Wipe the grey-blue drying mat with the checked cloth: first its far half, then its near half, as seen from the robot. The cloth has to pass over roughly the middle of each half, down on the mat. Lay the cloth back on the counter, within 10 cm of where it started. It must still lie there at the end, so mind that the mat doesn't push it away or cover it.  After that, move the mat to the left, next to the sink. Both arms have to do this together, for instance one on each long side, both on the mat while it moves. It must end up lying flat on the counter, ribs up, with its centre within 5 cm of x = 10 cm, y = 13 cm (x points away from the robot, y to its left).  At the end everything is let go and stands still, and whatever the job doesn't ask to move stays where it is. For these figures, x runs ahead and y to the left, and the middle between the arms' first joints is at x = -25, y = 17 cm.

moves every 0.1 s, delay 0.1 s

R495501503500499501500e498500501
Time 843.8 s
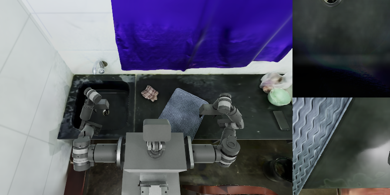C563 R617782353498600499600502496086e656754330 L415803375503600498600497498086e396774334

R483503511502497504500e494501504
R466505522504495507500e488503508
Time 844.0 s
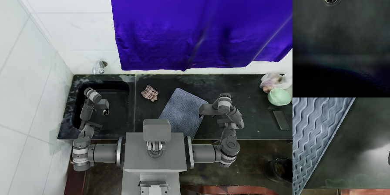C563 R615782354496600500600504498086e655754330 L415803375503600498600497498086e396774334

R451506532506492510500e481503512
R439507541508489511500e476504514
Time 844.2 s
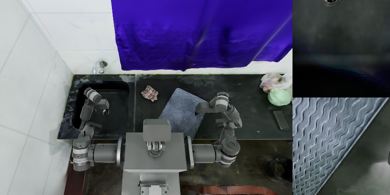C563 R603783362487599505599513505086e651755333 L415803375503600498600497498086e396774334

R430506548511488512500e472504516
R425504553515487511500e469504515
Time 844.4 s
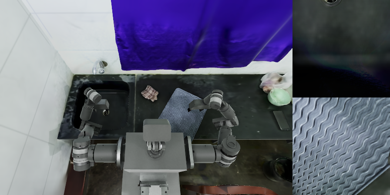C563 R593784370480598509597519513086e647756335 L415803375503600498600497498086e396774334

R422501555518485510500e466503515
R421498555521484508500e464503513
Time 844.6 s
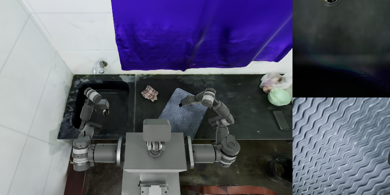C563 R577784382471594518594524526086e640756339 L415803375503600498600497498086e396774334

R423495553523483506500e463503511
R427492547524483504500e464502509
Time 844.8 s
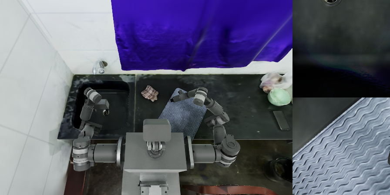C563 R560783394463588530588523541086e633757341 L415803375503600498600497498086e396774334

R432488539523484502500e467501507
R440487531522485501500e470500505
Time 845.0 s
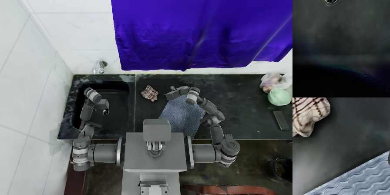C563 R542781406455579542580514559086e624757344 L415803375503600498600497498086e396774334

R450487523519488500500e476500503
R463490515515491499500e481500502
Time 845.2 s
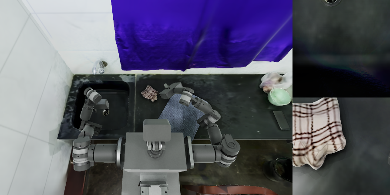C563 R534778410452574547575507565086e620757345 L415803375503600498600497498086e396774334

R477494507509494499500e489500501
R491498502503498500500e495500500
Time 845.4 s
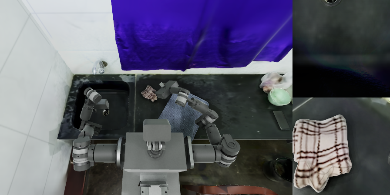C563 R527776413449569551571501570086e617757345 L415803375503600498600497498086e396774334

R498500500
hold
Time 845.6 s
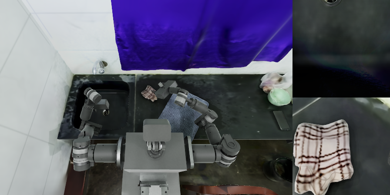C563 R526776413449569551570499571086e616757345 L415803375503600498600497498086e396774334

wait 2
R497506503e498499500
R491520511499500499500e496497501
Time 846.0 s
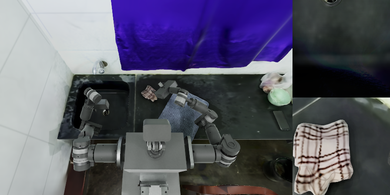C563 R526776413449569552570499571086e616757345 L415803375503600498600497498086e396774334

R487535519498500499500e493495503
R488541524498501499500e491495502
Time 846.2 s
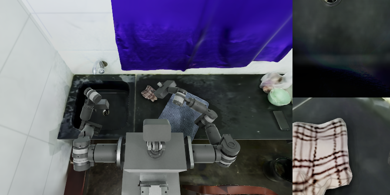C563 R523784418449570551571500571086e615756346 L415803375503600498600497498086e396774334

R494537525e492495502
R497524517501501499500e495497501
